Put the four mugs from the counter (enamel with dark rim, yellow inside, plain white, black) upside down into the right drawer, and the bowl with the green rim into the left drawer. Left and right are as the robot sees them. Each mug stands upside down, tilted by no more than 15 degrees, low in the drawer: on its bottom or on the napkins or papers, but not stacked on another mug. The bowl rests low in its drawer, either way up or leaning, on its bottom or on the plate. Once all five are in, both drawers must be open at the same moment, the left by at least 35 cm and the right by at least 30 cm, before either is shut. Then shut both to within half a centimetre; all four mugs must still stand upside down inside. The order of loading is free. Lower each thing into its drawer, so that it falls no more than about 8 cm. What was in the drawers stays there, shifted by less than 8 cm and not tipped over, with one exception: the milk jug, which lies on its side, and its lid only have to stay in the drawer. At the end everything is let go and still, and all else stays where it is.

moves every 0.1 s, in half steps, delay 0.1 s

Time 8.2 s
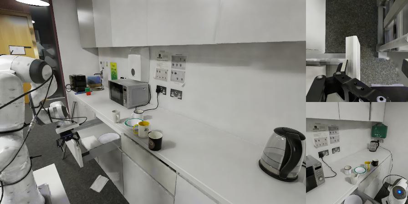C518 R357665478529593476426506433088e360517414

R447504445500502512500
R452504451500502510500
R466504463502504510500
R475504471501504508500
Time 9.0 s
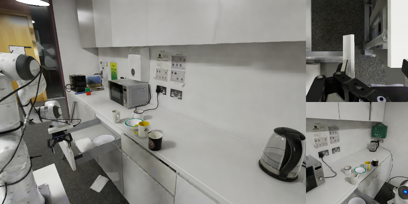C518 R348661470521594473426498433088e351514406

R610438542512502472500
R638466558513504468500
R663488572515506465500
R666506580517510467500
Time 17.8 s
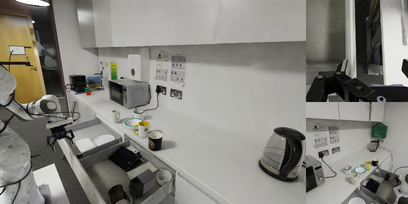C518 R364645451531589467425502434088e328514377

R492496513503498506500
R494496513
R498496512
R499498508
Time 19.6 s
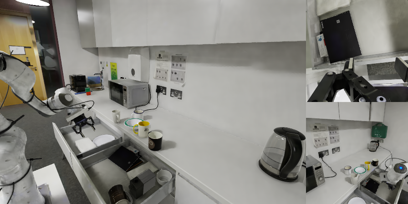C518 R396633482550586491423539449069e335513392

R619478629535516478492
R619478631537516480500
R620478633540514482492
R622480635542516483500
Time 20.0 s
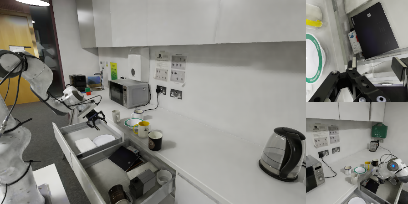C518 R414627499562579502427558463061e349513401

R626478632540516484492
R628478632540516484495
R594490597529512490500
R556502564517508495500
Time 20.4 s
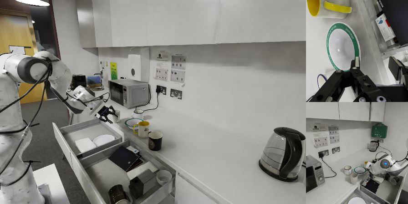C518 R432622515569571513431570479052e368516406

R524508535510506497500
R507502521505504495500
R504496514503504493500
R505494509503504493500
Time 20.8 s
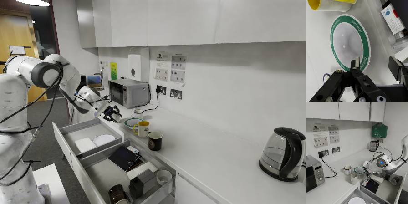C518 R436623521569571515430570484052e376519409

R505496507501502496500
R507502505
R506504501
R504504499
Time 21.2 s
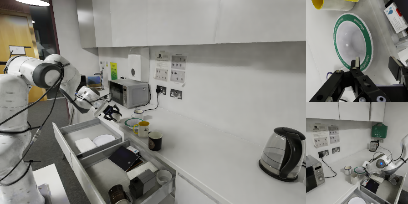C518 R436622522571569514432572486052e377519410

hold
hold
hold
hold
R526522510500500498489
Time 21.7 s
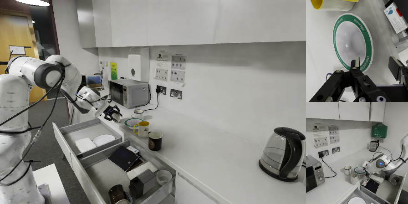C518 R437623522570570514432572486052e378520410

R553548518500500498489
R568566524500500500489
R571578526
R564576524
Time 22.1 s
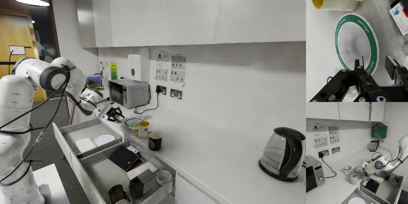C518 R444627523572568514434573485039e383522412

R556566524
R536542521
R519522517
R506506513502500502462
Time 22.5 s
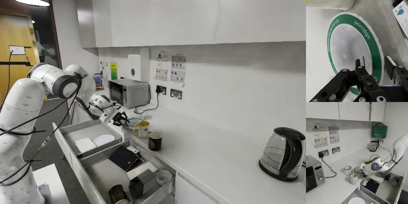C518 R452637525571569514432572485038e392529416

R499498508502500500462
R499496504502500500465
R498496502500500500475
R500498500500500500483
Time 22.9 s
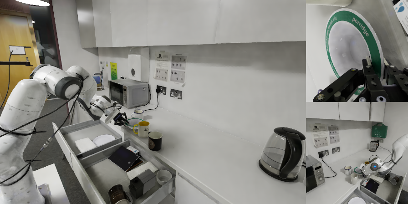C518 R452637526570569515432572486018e393530417

R500498498500500500483
R500498498500500500483
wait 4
R500450498
R500400498
R497404496
R495424495500498500484
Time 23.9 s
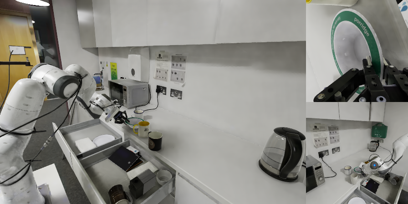C518 R453631527571569514432572487016e391529416

R493460491498498502484
R494490489497498505484
R494502487497498505490
R494502487497498505490
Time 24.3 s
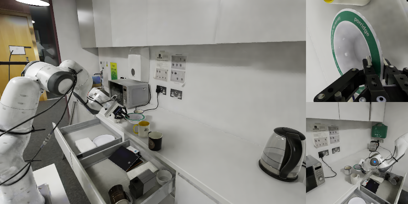C518 R453624528572568515434574487016e387526415

R494500489
R495498493
R495494497
R498494498
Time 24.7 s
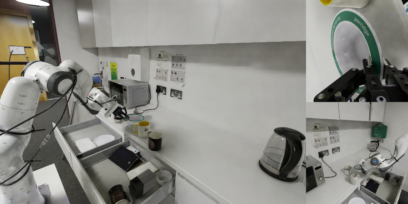C518 R452625526571569514432572486016e388525414

R498496500
hold
hold
hold
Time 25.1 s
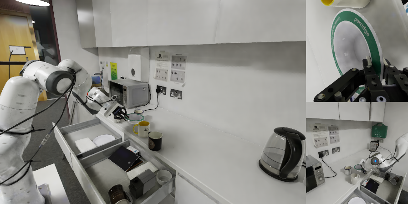C518 R452624526571569514432572486016e386524413

hold
R454498477500506502490
R406496452500512502490
R364490430500516502490
R345480413502520498490
R345480411499522494490
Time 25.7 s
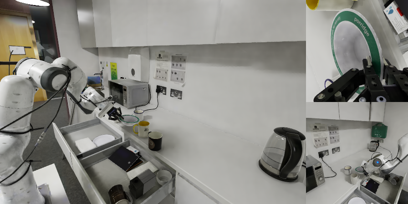C518 R439626522567573512428568488016e380521412

R351482414499524492490
R359494437498526490490
R364504458501528492490
R369522492501528492490
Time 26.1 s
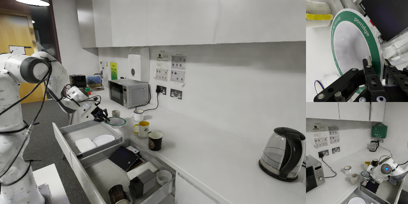C518 R415626512568573505427568494016e365515408

R373538519501528496490
R377560553502528498490
R377580584500530502490
R383598607500530502490
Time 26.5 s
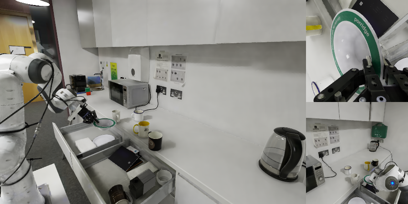C518 R395629511571570497430571503016e364518414

R389612620498530502490
R398622625498530498490
R402626626497532496490
R437626633497530492490
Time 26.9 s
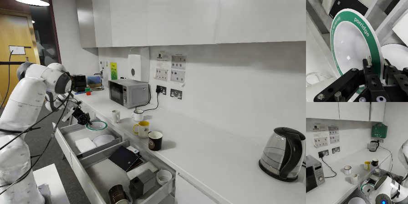C518 R377641524568572489429569512016e370533435

R471626640497528490490
R510640628497524490490
R535656612497520490490
R545660580495514491490
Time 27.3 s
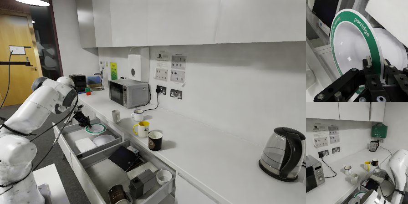C518 R370657542567572483430569520016e366554454

R543656556493510491490
R528626536495506491490
R516596526497502490490
R507560521498500490490
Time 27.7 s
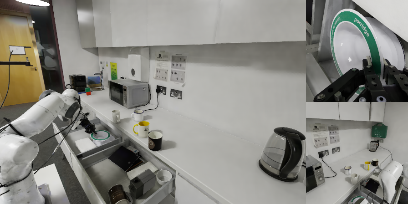C518 R375677549565572477431569523016e363573462

R505532517498498490490
R504518514498496490490
R507512509498496490490
R507514507498496488490
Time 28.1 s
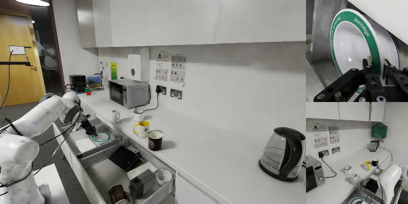C518 R375680550565573477431569523016e362578463

R509516503498496488490
R506516501498498490490
R504512499497500492490
R504504497
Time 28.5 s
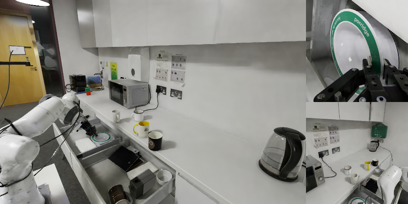C518 R376682551568570478433571522016e361580464

hold
hold
hold
hold
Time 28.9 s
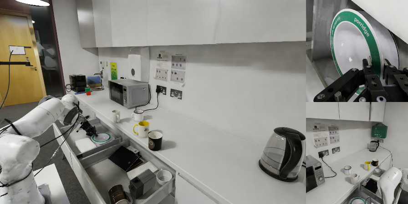C518 R376683551569569477435573522016e359582464

hold
hold
R500498498500500502522
R500498498500500502522
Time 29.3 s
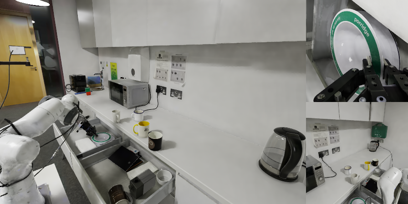C518 R376682551569569477435573522016e359582464

R500498498500500502522
R500498498500500502513
hold
hold
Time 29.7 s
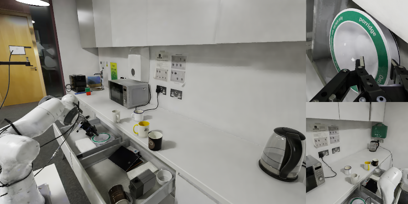C518 R376682551569569477435573522038e359582464

hold
hold
hold
R497500496
R497502496
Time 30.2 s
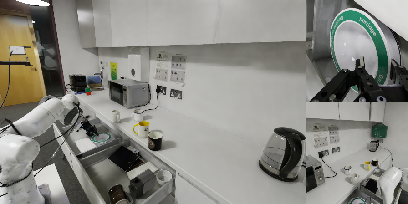C518 R376682551569569477434572522038e360582464

R497502496
R473472506
R448442516
R444396517
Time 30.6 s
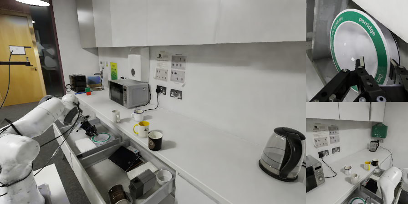C518 R375681552568570477434572521038e359580464

R450358514
R475334508498500502500
R498324502495498507500
R535330491493490517508
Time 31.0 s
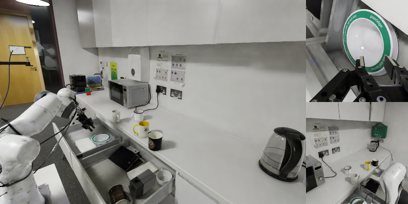C518 R369662554568570479433571521038e357571462

R563340478490484526508
R592354468487476536512
R610364465489470544506
R622380463492464552500
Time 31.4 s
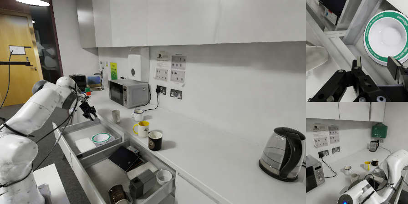C518 R377636554560578480423562512050e365555454

R628390462492458556500
R630404462497454557500
R630412466499450557500
R629432470505448556500
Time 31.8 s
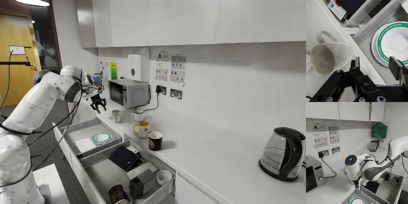C518 R398618548539591486408538493052e380540439

R628448476507446556500
R628470480513444557500
R631486486515444558500
R591496500515460542500
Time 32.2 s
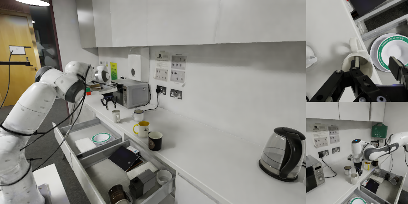C518 R419610541515599493406512467052e391536427

R549500519514478528500
R509502533513490516500
R490498538510496511500
R491494536507498509500
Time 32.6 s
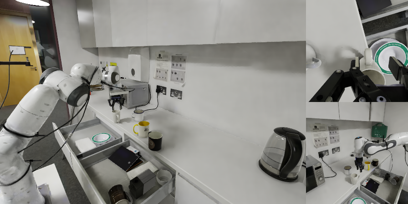C518 R428611538503600497410501456052e398538423

R501494530507500507500
R506496527507500505500
R509500519505502503500
R508500513
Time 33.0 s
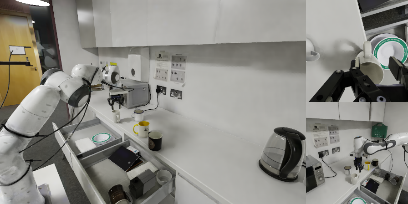C518 R427610541501600499411501455052e399539424

R505500505
hold
hold
R499498496
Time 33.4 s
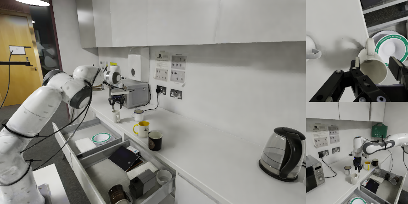C518 R427610542500600501411500455052e399540425

R501500494
R501500494
R501498494
R501498494
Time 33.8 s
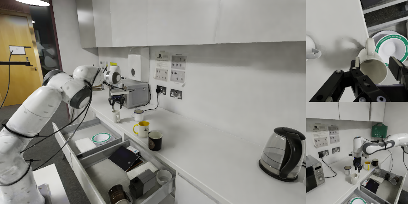C518 R427610543500600501411500455052e399540425

R501496494
R501496494
R499498494
R499498494
R497500494
R497502494
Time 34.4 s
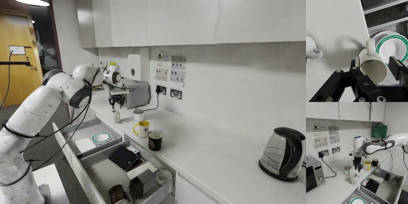C518 R428610542500600501410501455052e399540425

R497504496
R499504496
hold
hold
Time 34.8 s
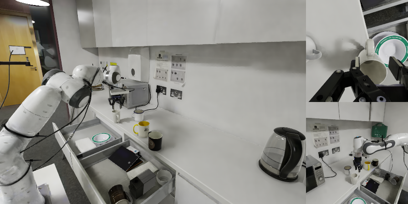C518 R427610542501600500411501455052e399540425

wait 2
R500530500
R500562498500504502500
R498584502500504502493
R499594508502506502493
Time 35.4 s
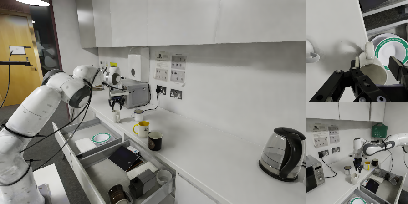C518 R428614541501600498411500455051e399540425

R496580515504506501494
R495564521506504501500
R495540523506504499494
R497522523506502499495
